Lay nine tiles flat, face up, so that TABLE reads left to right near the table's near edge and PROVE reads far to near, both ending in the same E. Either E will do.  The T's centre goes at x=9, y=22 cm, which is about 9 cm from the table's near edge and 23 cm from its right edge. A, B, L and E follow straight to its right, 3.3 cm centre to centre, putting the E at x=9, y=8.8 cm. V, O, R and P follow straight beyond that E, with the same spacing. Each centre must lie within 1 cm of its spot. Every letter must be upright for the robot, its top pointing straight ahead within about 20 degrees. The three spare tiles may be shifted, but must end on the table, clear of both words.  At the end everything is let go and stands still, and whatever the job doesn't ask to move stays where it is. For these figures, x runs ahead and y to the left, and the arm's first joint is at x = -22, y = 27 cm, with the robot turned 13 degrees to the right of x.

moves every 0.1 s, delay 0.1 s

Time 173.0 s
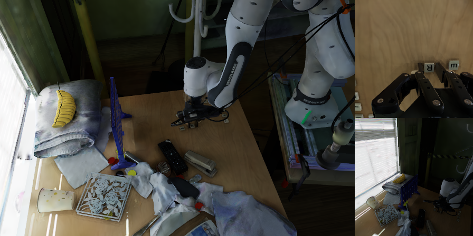C550 R516755453501600499402501482031e579595455

R500500502
R500499503
R500499503
R500499502
hold
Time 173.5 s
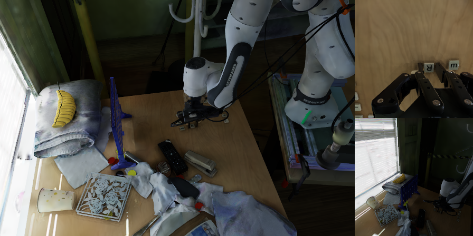C550 R516755453501600500402501482031e579596455

hold
hold
R501499500500500500468
R501499500500500500468
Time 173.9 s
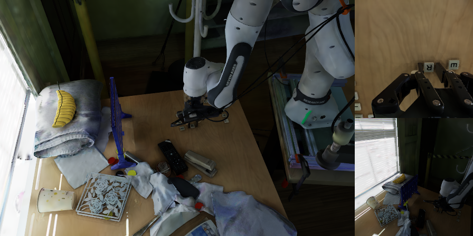C550 R516755453501600500402501482030e579596454

R501498500500500500472
R501497500500500500481
R501490500500500500483
R501482500500500500483
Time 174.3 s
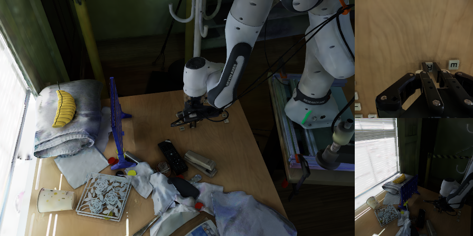C550 R516755453501600500402501482017e579595454

R502476502500497500483
R505473504500495499490
R510477516500481498490
R515482527500467498490
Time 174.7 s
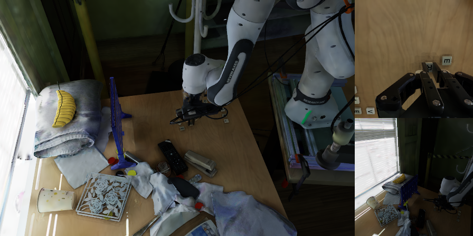C550 R514750454499600501403500476017e582593456

R520488543499450498490
R523492553499439497490
R523494556499433498490
R518494540499449498490
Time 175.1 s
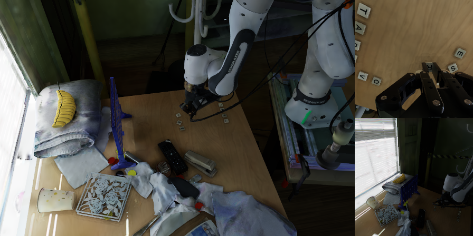C550 R517748466500600502423501436017e585591462

R517494538498447499490
R515497534498444499490
R516499538498440500490
R515503535499448500490
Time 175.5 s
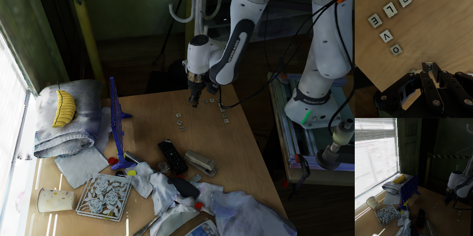C550 R521749480502600502468502405017e587591470

R512506529499458500490
R507508515498471501490
R503510504498481501490
R501511498498489501490
